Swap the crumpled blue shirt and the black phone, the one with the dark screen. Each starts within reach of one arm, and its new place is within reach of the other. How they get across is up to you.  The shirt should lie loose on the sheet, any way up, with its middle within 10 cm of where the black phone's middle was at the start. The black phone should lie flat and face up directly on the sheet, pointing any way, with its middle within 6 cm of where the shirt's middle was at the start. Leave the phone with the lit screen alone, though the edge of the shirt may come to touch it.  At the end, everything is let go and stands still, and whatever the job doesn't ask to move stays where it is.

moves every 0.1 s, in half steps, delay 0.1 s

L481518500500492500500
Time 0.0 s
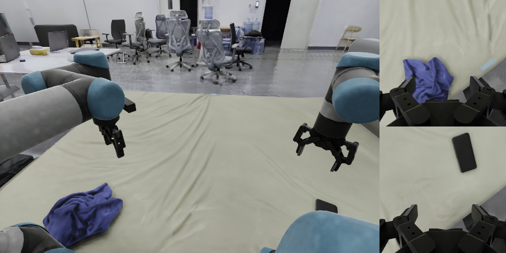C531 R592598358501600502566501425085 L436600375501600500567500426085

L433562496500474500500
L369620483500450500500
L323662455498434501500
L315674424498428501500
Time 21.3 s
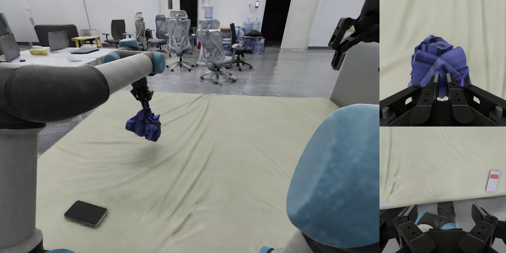C531 R592529357500600500597500477085 L445602468512599505588492453010

L776498499505540490490
L784498468503540490490
L817502431502546489490
L783498437502540489490
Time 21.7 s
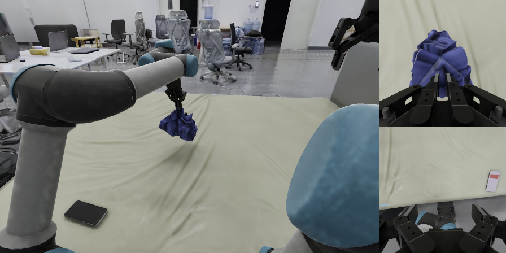C531 R592529357500600500597500477085 L495602466519598503573488432010

L776502403500540489490
L796502364500544487490
L761502375500540489490
L740502352499538490490
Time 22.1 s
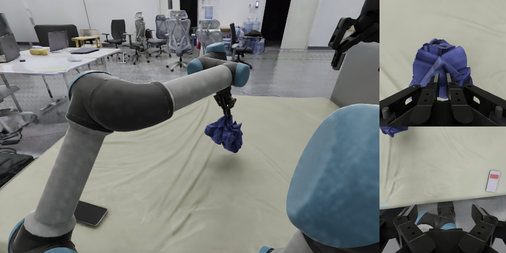C531 R592529357500600500597500477085 L549603447526597497550484415010

L747504318499542490490
L718504337497536491490
L688504326497534491490
L682504307497534491490
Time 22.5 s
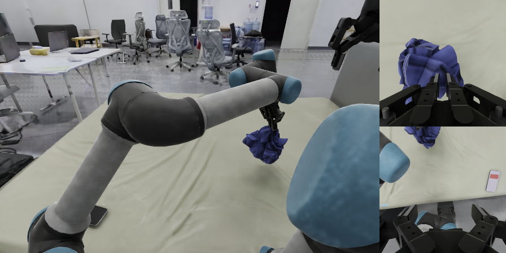C531 R592529357500600500597500477085 L587604420529595490530481406010

L659502328497532492490
L629502337498528494490
L615502336498526494490
L635506296497532492490
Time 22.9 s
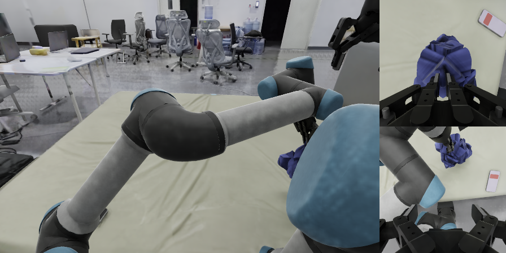C531 R592529357500600500597500477085 L614605390531594483511478403010

L595504345495524493490
L556500401496516495490
L526498453499506498490
L510496481
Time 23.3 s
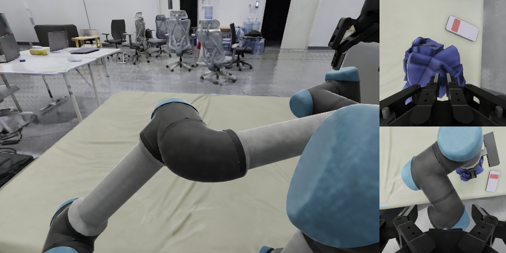C531 R592529357500600500597500477085 L629607365531592477497476403010

L506496494
L506496494
L504498494
L504498492
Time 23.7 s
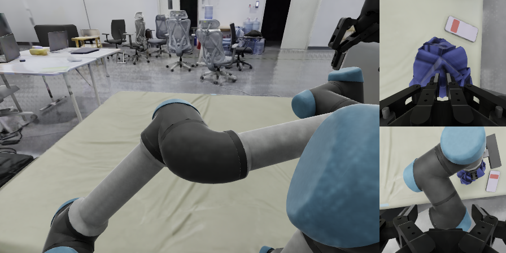C531 R592529357500600500597500477085 L630606365531592477497477403010

L502498495
L501498497
hold
hold
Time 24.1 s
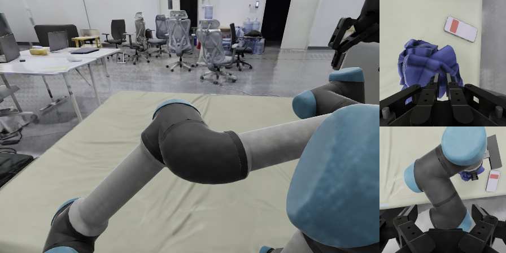C531 R592529357500600500597500477085 L630606364531592477497477403010

L498508501
L496520501
L494528502
L493526505
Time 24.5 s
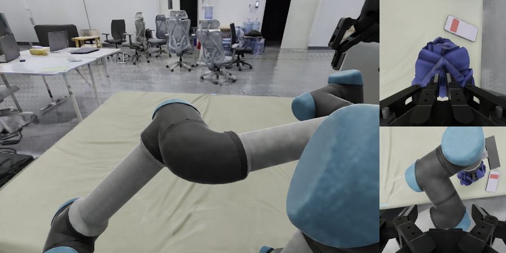C531 R592529357500600500597500477085 L630609364531592477497477403010

L492524507
L490526508
L490526508
L490526508
